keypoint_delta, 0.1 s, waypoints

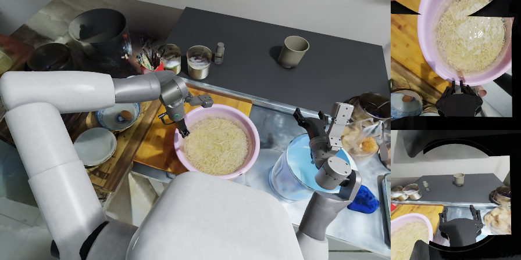R 407 605 420, 15 26 95, 99 1 -16, 72. L -38 718 394, 10 100 2, 53 -4 -85, 14. Camera 861, 1 87 50, 100 -1 0

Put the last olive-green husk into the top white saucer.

R500500500496500501504500499 L509509481501501497496501504
